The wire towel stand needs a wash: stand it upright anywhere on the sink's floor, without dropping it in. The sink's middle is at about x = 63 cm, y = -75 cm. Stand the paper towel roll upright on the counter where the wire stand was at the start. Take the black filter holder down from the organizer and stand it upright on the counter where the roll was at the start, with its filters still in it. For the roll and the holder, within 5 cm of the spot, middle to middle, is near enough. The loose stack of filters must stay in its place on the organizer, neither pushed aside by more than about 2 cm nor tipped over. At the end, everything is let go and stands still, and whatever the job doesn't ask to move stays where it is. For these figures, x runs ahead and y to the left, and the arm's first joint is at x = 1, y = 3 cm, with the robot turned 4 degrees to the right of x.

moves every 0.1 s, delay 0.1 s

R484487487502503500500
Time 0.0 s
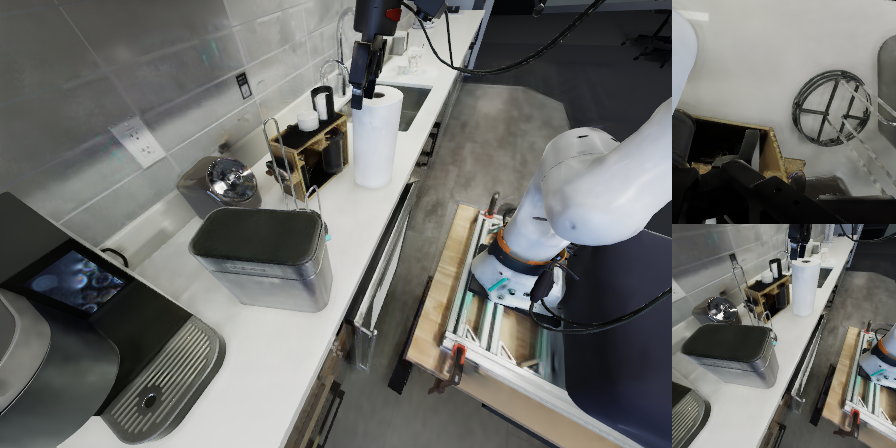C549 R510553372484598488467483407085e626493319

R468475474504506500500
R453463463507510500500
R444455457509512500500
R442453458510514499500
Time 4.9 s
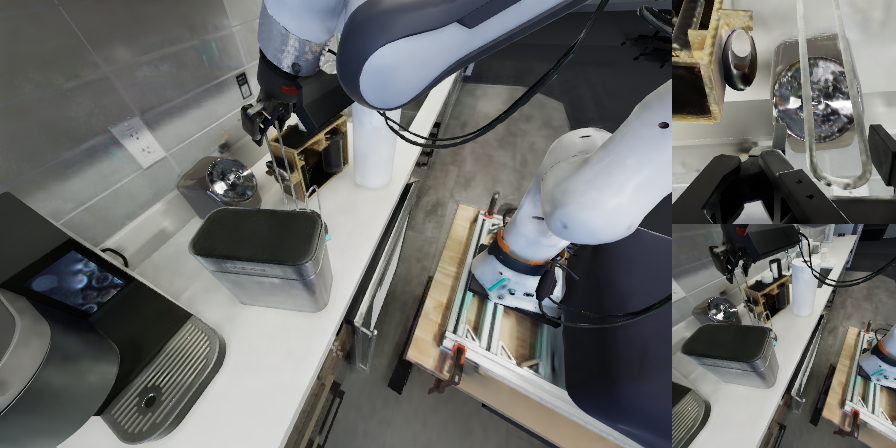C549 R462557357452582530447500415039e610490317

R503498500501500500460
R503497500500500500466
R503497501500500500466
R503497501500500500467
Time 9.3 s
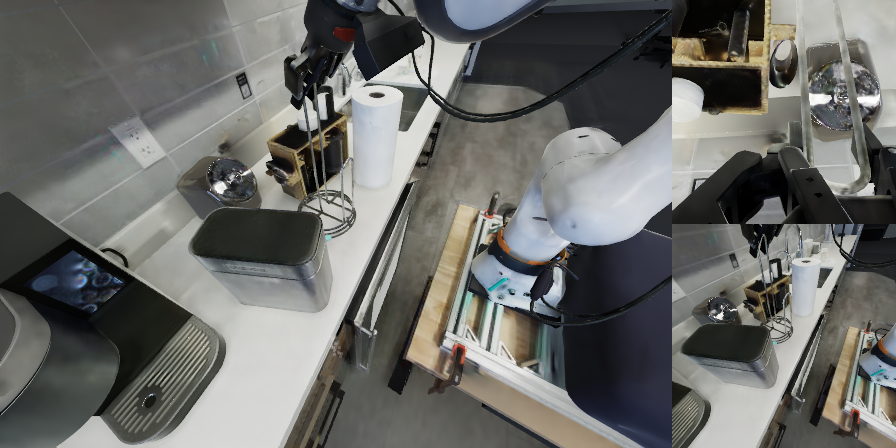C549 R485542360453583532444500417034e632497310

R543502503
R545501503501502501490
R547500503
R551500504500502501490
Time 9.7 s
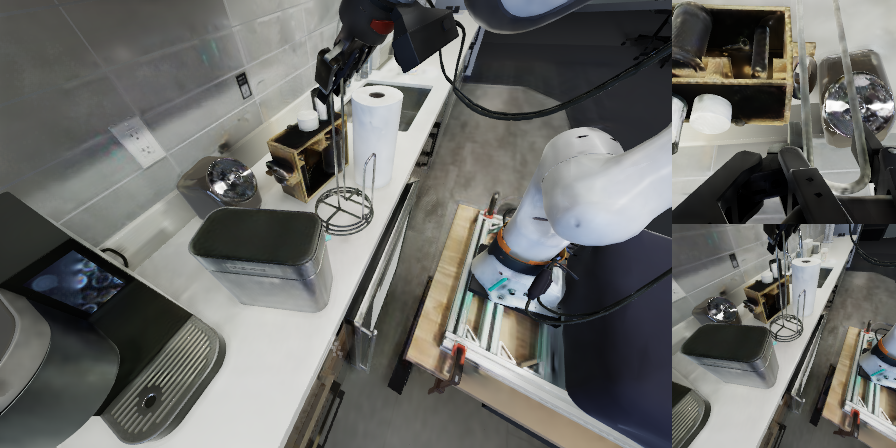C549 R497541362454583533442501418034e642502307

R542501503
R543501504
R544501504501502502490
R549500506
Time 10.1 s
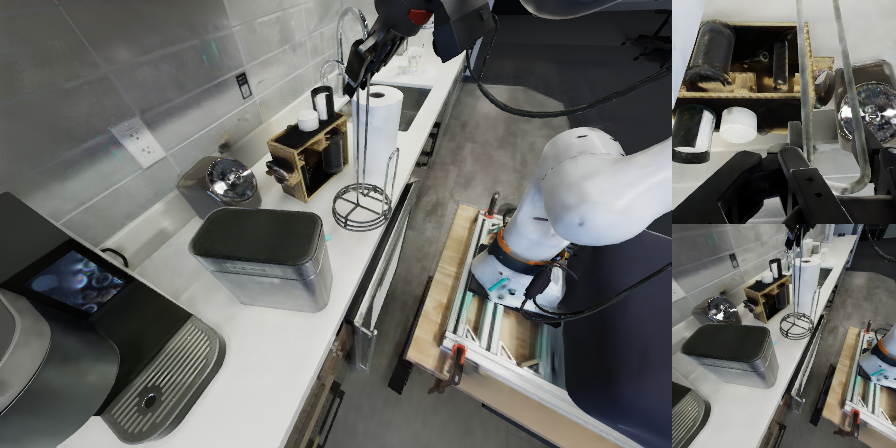C549 R509540364455583533441500419034e652509304

R540501505
R542500507501502502490
R544500509502503501490
R548500512502503501490
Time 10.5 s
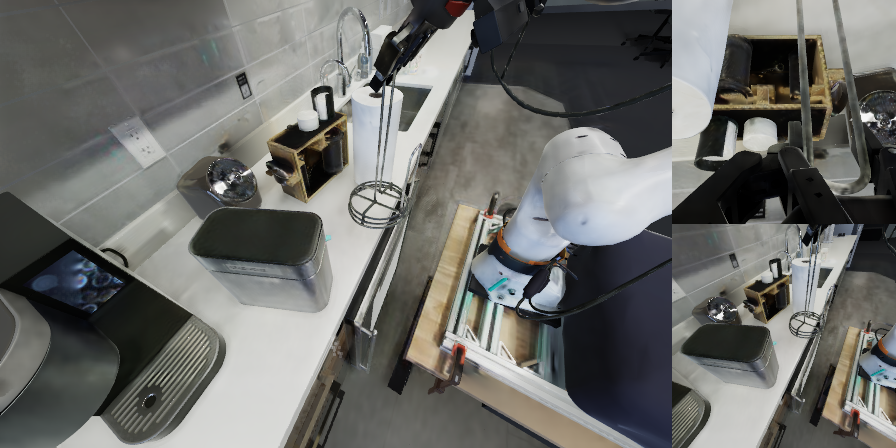C549 R522539366455583532440499420034e660518301

R540500511502503501490
R542499516503504501490
R544498519504504501490
R548498523505505500490
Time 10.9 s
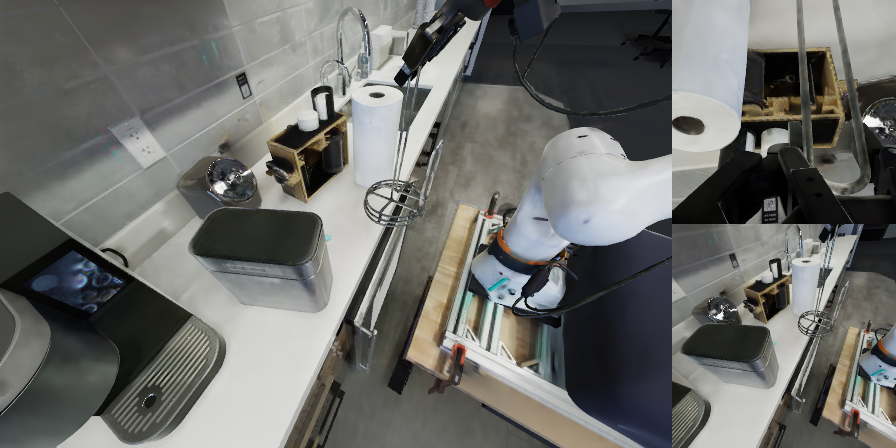C549 R532539368455584531439497420034e665524299

R540499521505505500490
R540499523505505500490
R541499525505505500490
R545498529505506500490
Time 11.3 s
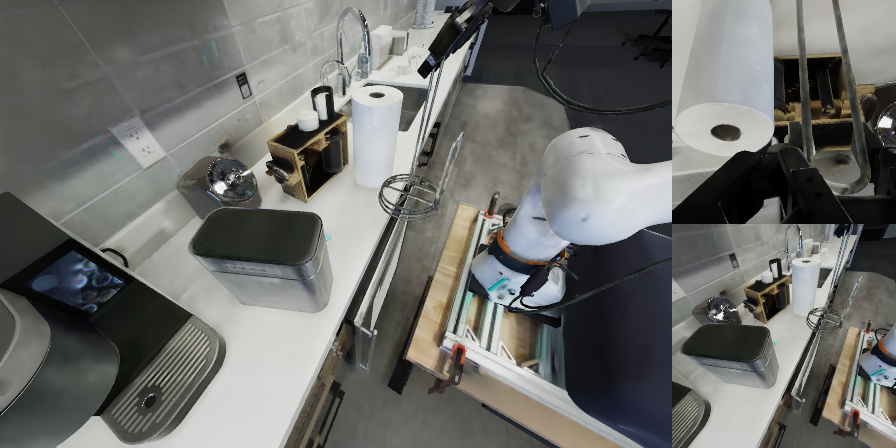C549 R543538373455583532438497422034e669531296

R537499525505505500490
R536498528505505500490
R535498531505505499490
R538497537505506499490
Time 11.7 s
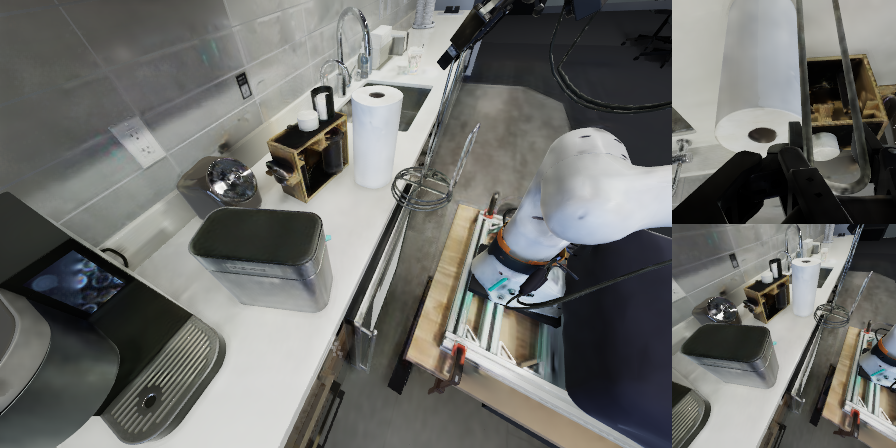C549 R553537380455583533436496423034e670536294

R531497531504505499490
R529495534504506499490
R528493537504506499490
R529492544504506498490
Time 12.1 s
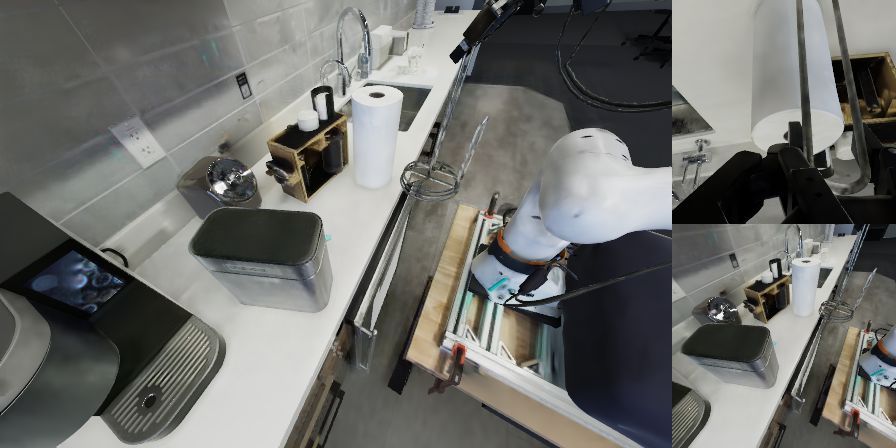C549 R561537388456583535434496425034e670537292

R523492538504505498490
R519492542504505498490
R514491547504506497490
R514491554504507497490
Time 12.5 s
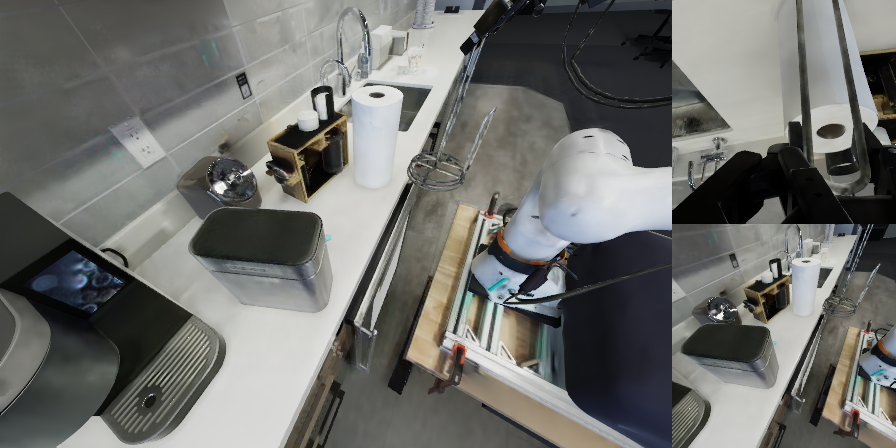C549 R568536397456582536432495427034e670536293

R510491548504506497490
R507491551504506497490
R506491553504506496490
R506490558505506496490
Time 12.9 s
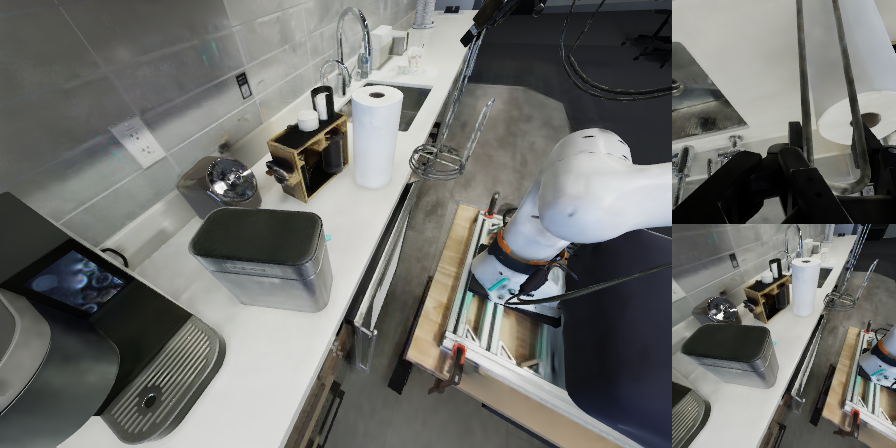C549 R571536409457582537430495429034e667529296

R504491549505506496490
R502491550504506497490
R499491552504506497490
R499490556504505497490
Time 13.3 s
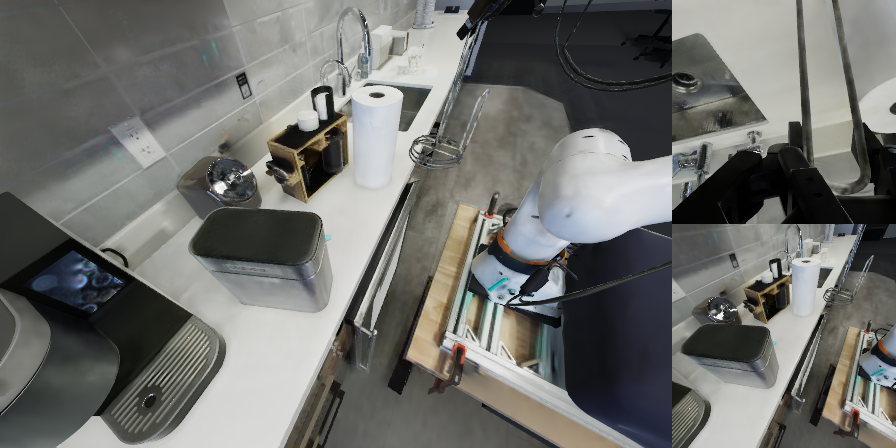C549 R573535423459583539427495432034e663521302

R497491548505504497490
R495491550504504497490
R493490551504504497490
R492490556504505497490
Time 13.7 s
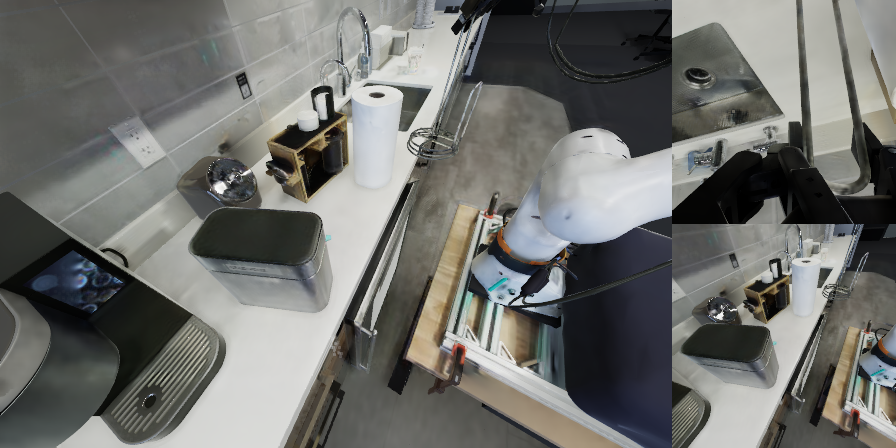C549 R573535435460583540425495434034e659513308

R492490547505504497490
R491490549505504496490
R490490551505504496490
R490490555505504497490
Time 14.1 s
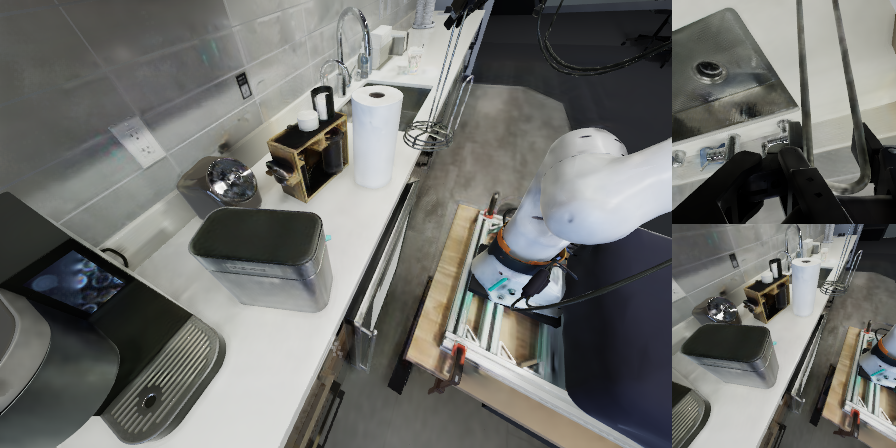C549 R572535445462583541423496437034e655508315

R490490547504504497490
R489491548504504497490
R487491549504504498490
R485490554504504498490
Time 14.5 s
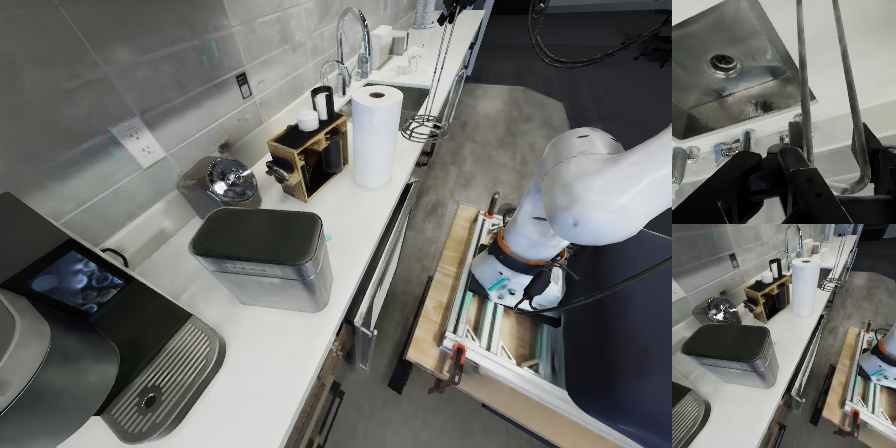C549 R572535458465583543420497439034e649503323

R485490545504503499490
R483491546503503499490
R482491548503503499490
R482491552503503499490
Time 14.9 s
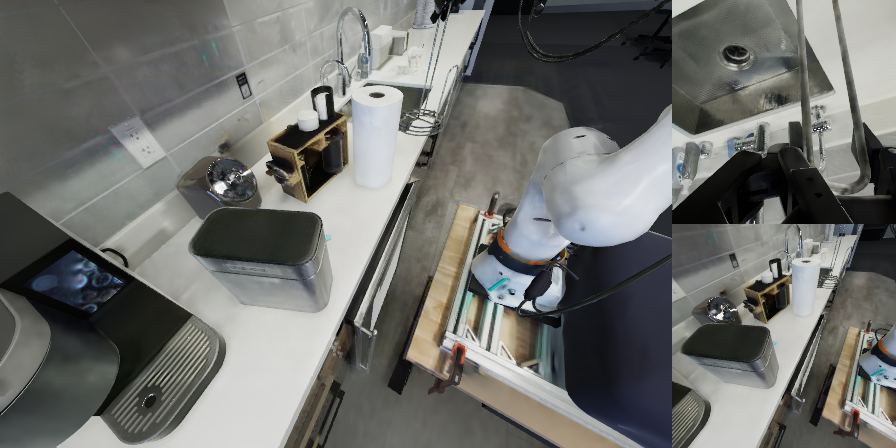C549 R570536469466583544419498442034e642498332

R483491544503503499490
R483491546504503499490
R482491548504504499490
R481492553504504499490
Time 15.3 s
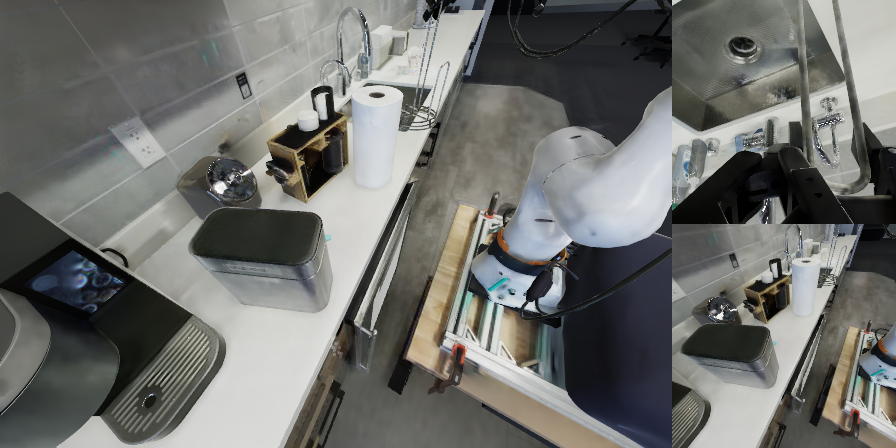C549 R567536481467583544417497444034e632495340

R484492545504503498490
R483492547504504497490
R484494546504504497490
R486491538504504498490
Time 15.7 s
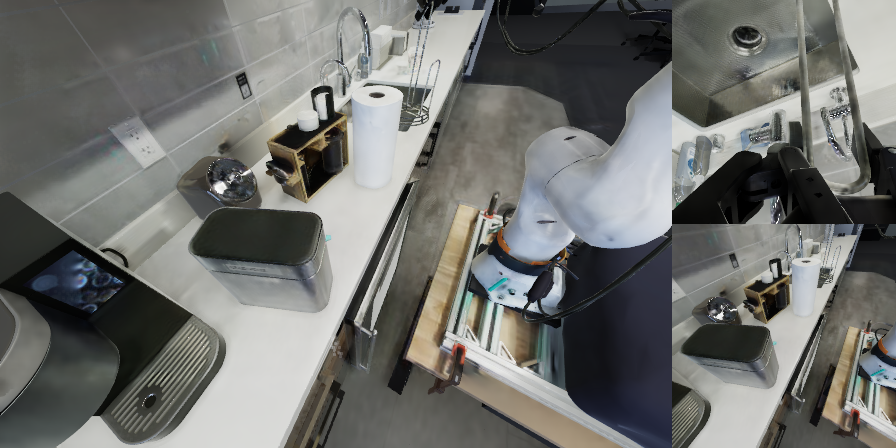C549 R564538493466583544416495445034e621494347

R488484534506504497490
R489486531506504496490e479504519
R490487525505503497490e497506519
R488493532504503499490
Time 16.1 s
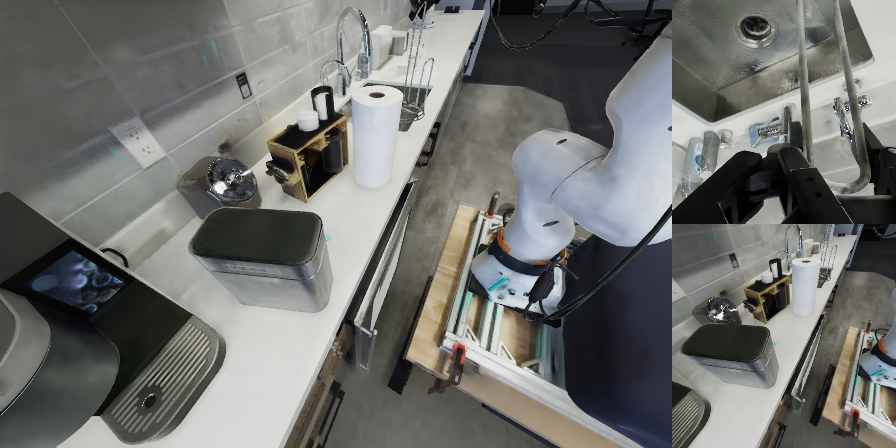C549 R562538501471583547415500447034e610494354

R487499540502504502490
R484503550502503503490
R483503544502502505490
R483507546501502506490
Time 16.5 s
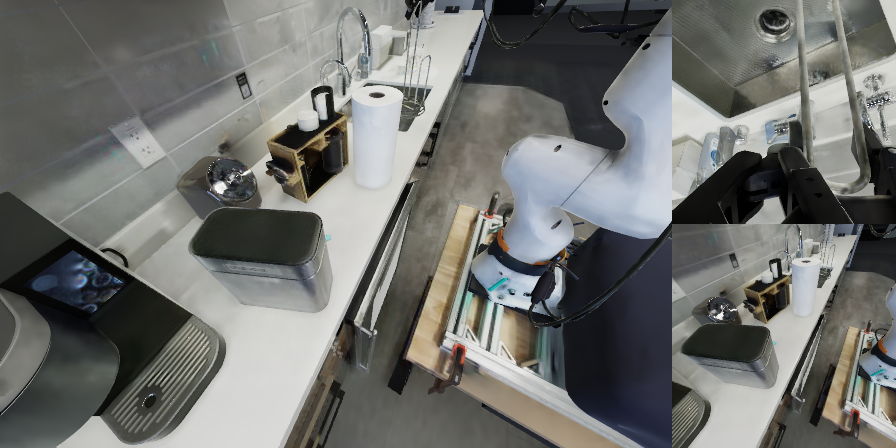C549 R559541511474584548413502450034e613499365

R485507546501503505490
R486504549502504503490
R487498540503503502490
R487503537503504502490
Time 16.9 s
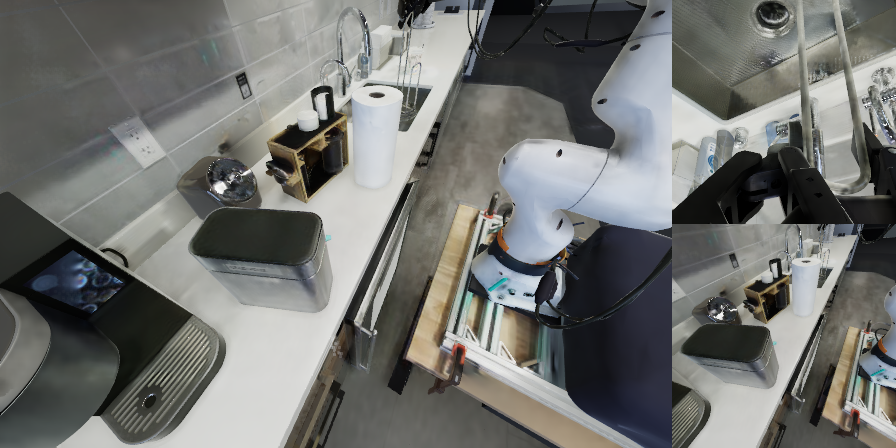C549 R557548521474584548413500451034e615506376

R488508535503504502490
R491514535503505502490
R492507529504504502490
R493511524504504502490
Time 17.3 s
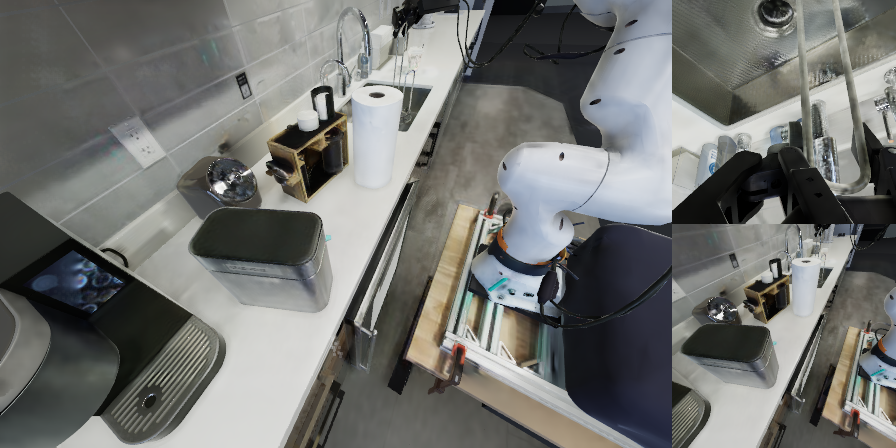C549 R555557528475585546412499453034e614513384

R494514521505505502490
R495519519506505502490
R494511516506505502490
R494515511506504502490
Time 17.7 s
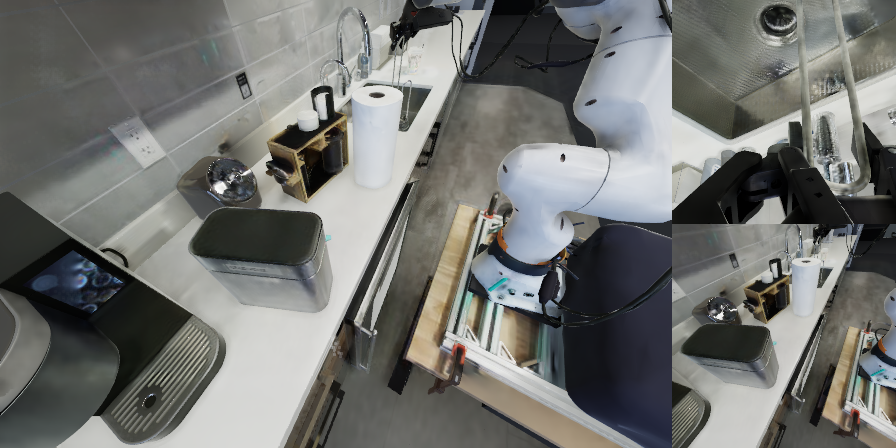C549 R556568532475585546411499455034e614517389

R495518507506504501490
R496523504506504501490
R496516503506504501490e508502500
R495518502506504501490e508503501
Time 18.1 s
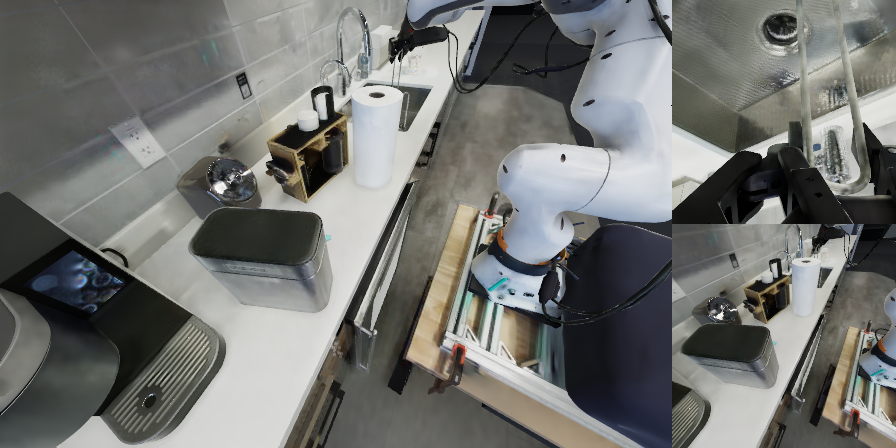C549 R556580533477585547410499457034e615520391

R494518502506503501490
R493518503506503502490
R494509503506502502490
R494505504506502502490
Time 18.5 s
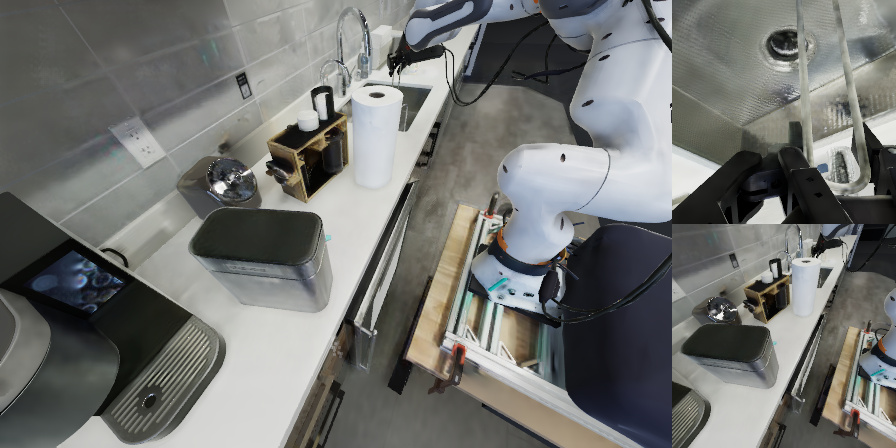C549 R557592532478585547409499459034e617522392

R493501504506501502490
R493498504506501502490
R492495505506501502490
R492493505506502502490
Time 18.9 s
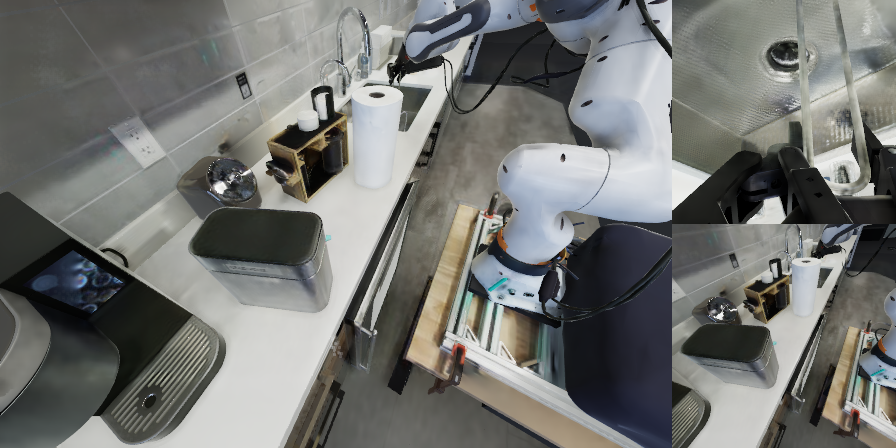C549 R557598532478585547409499459034e617524393

R491491506507502502490
R491490506507502502490
R491492504506501502490
R492494503505501502490
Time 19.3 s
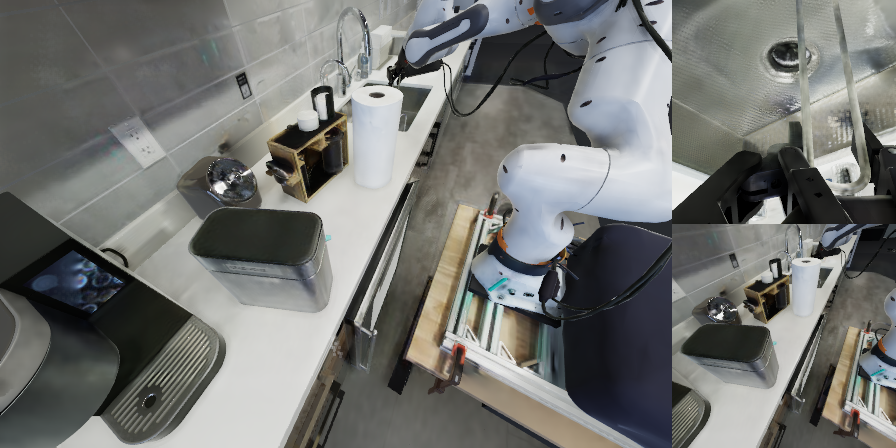C549 R557599533478584549409500459034e617524394

R492497503505501502490
R492498503504501502490
R492498502504501502490
R493498502504501502490
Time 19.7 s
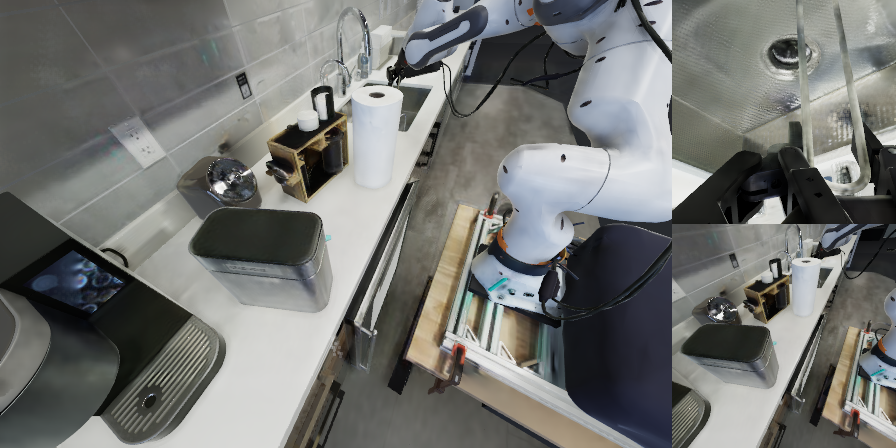C549 R557599533478584549409500459034e617525394

R493498502504501502490
R493498502503501502490
R493498501503501502540
R493497501503501502540
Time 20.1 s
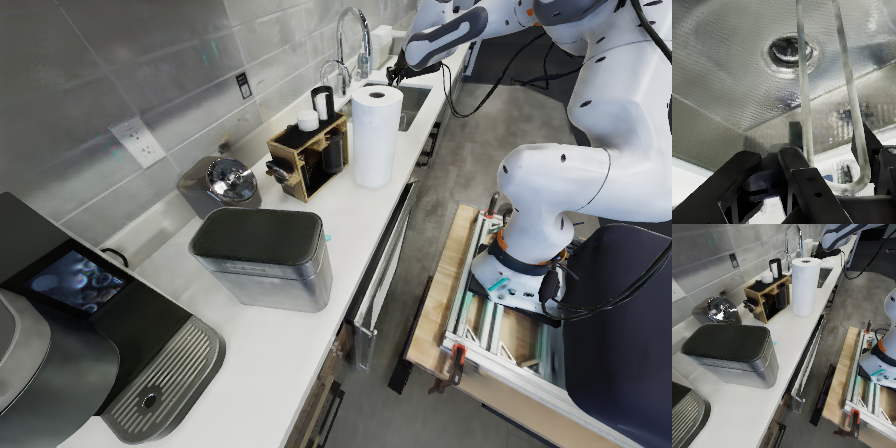C549 R556599533478583551408500460034e617525394

R494498500502500501540
R496497499501500501534
R498497499500500500521
R500496499500500500508
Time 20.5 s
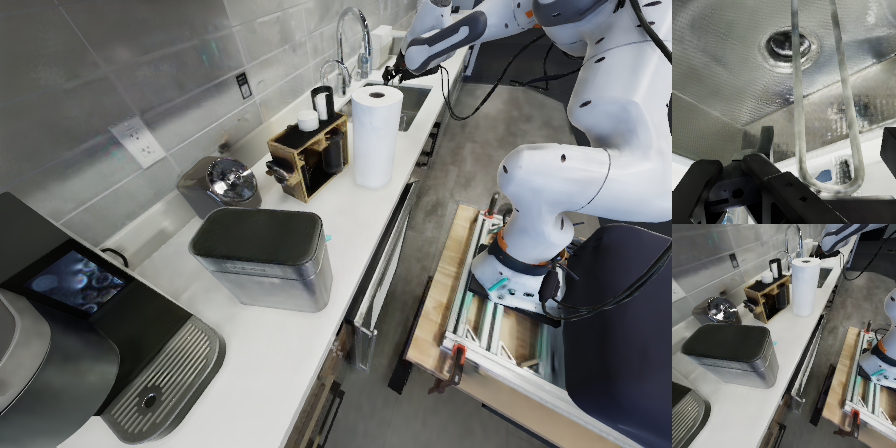C549 R555599533477582552408500460076e617525394

R501497500
R503497500
R503498500
R503498500
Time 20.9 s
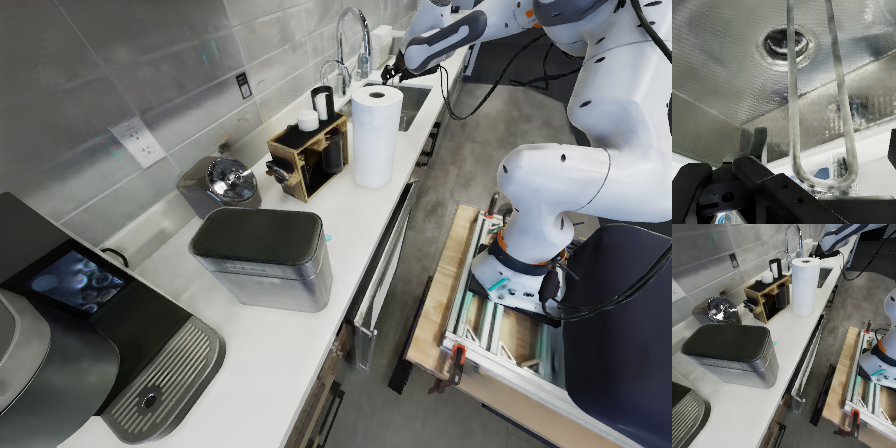C549 R554599534477582552408500460076e617525394

R502499499
hold
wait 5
R505484489
R509469479
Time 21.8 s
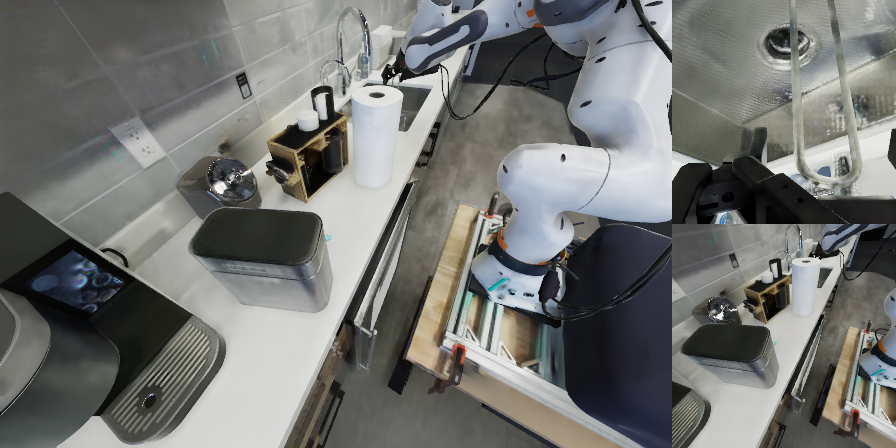C549 R555598534477582553408500460076e618523392

R512453464498500499500
R514445450496500498500
R509454443494500497500
R503467440492499497500
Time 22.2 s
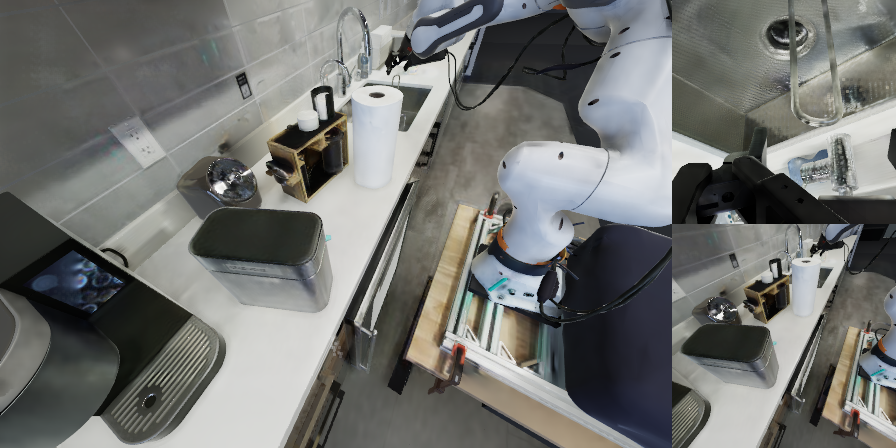C549 R558582526477582552408500461076e620515385

R498479442492499497500
R497491456494499498500
R495493458494499498500
R494493458493499498500
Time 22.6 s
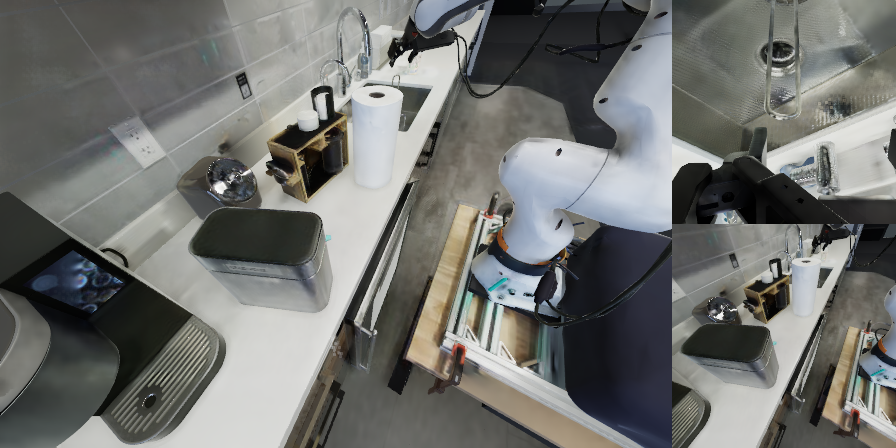C549 R556575510481586547408501461076e619504372

R491490454492499498500
R494490462494499499500
R494489461494500498500e487482470
R494489459493500498500e484482468
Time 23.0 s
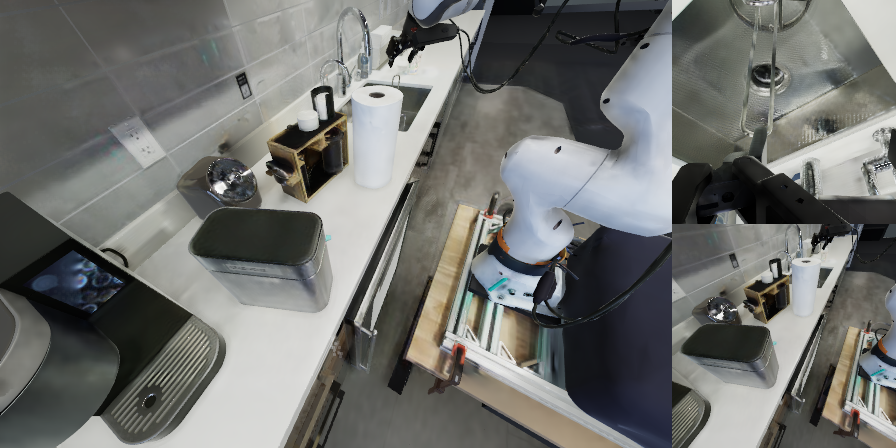C549 R554571500483589542408501460076e616499365

R492488455492500498500
R494490465493500499500
R494490464493500498500
R493489462493500498500
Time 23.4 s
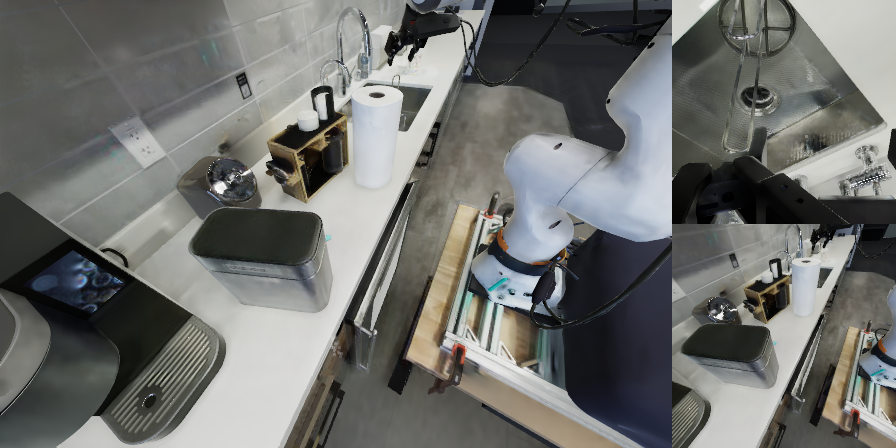C549 R551568489485592535408501460076e612495356

R491487458492499498500
R494490467494500498500
R492490466493500499500
R490488465493501500500
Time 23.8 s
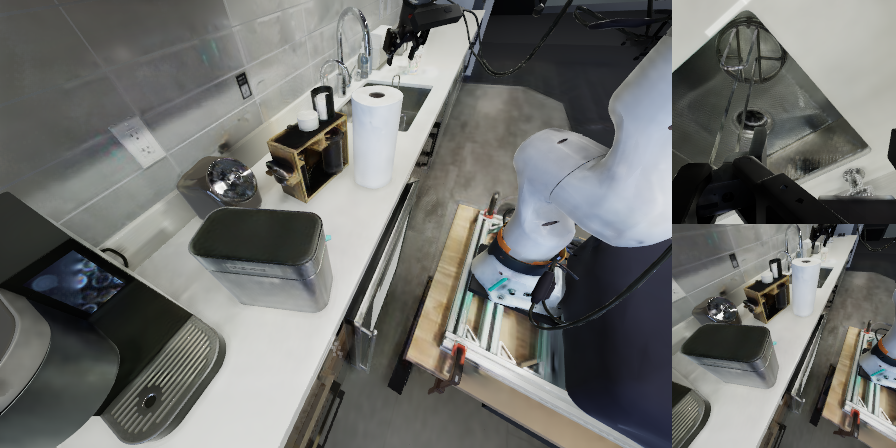C549 R549564477490595529409503460076e609493350

R489485460492501500500
R489484467494500503500
R489481464494499504500
R490481461493499504500
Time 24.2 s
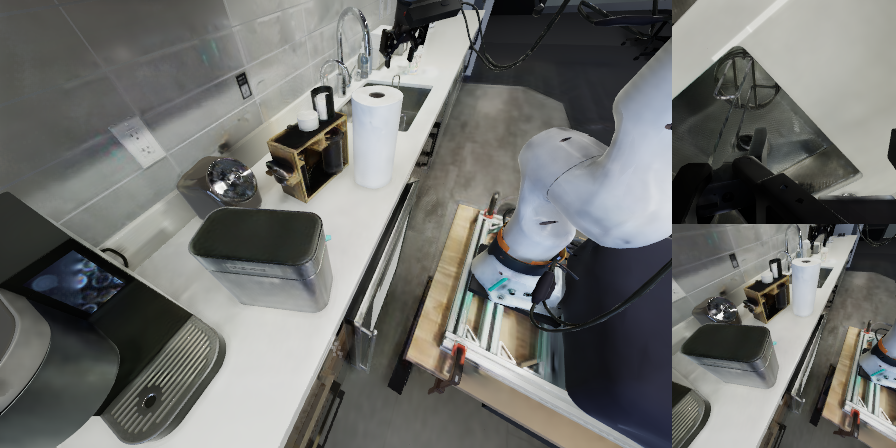C549 R546562467495597523408505460076e612492348

R489481455492500503500
R490484463493500503500
R489487462494500503500
R489490460493500502500
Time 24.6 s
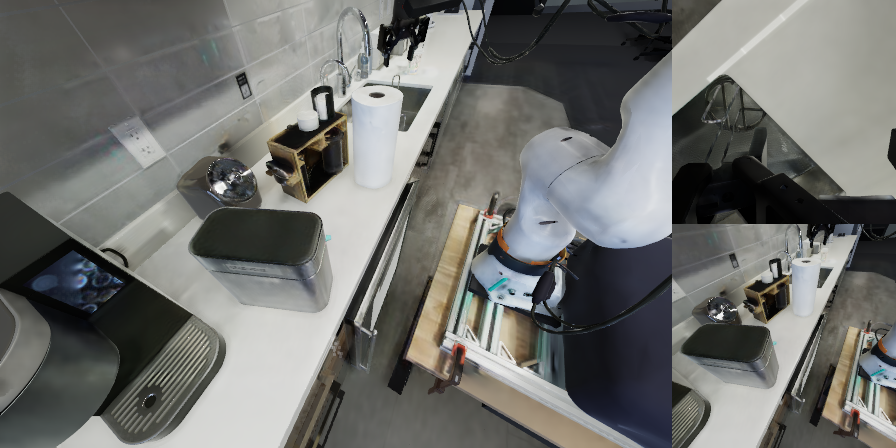C549 R543559456497599516408504461076e616493346

R488491454493500502500
R490493461494499502500
R490497460494499502500e519502493
R490500457494499502500e520502492
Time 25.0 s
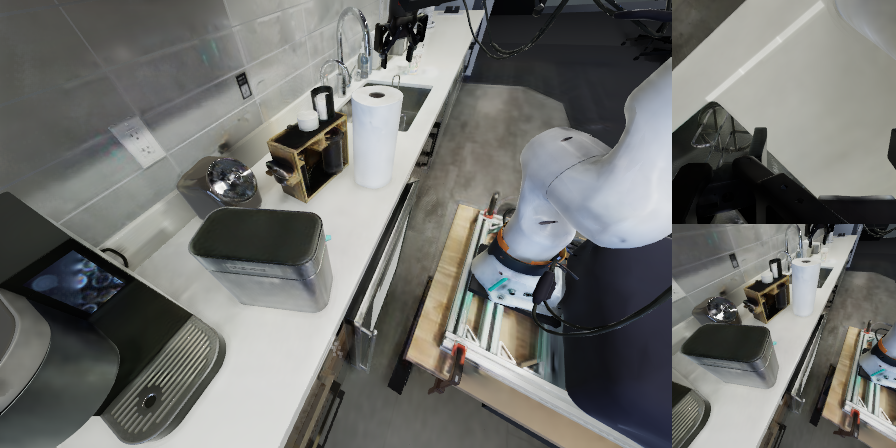C549 R540557445500599510408504461076e619493345

R489502453493499502500
R489501459494500503500
R490501462494500504500
R491502466495500505500
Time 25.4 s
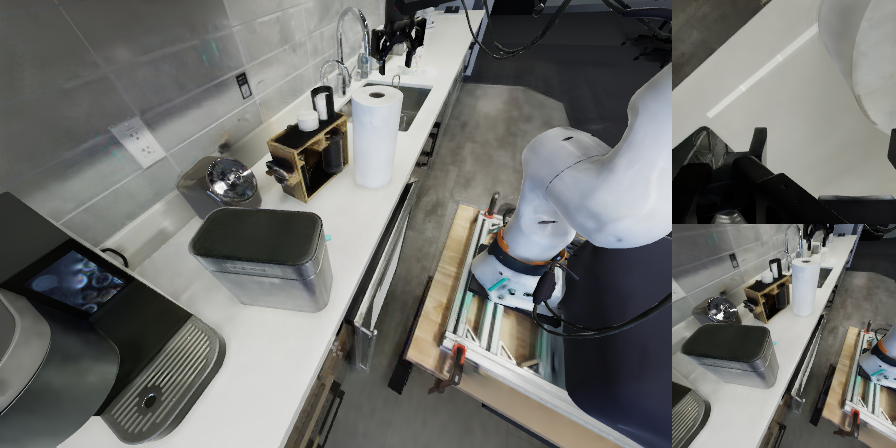C549 R538558434504600506408506461076e620492343

R492502468495500505500
R493502470495499505500
R494501473495499505500
R495500477496500505500
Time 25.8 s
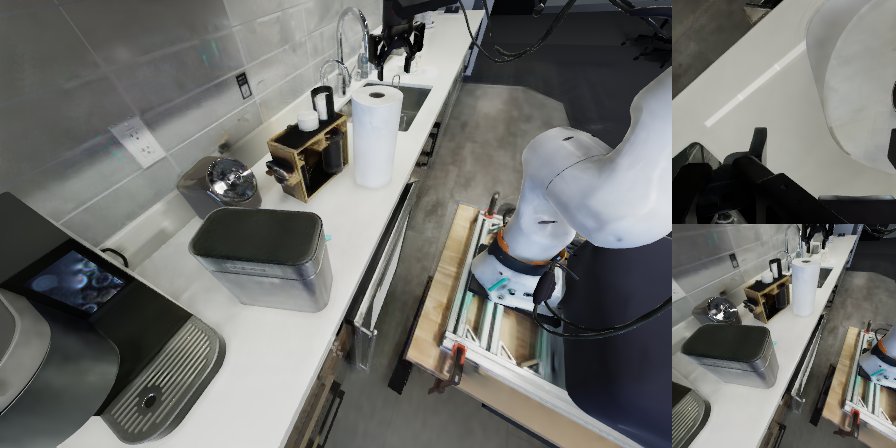C549 R536560428504600504408506460076e622493343

R495499479496500505500
R495499480496500505500
R495499480496500505500
R494499480496500505500
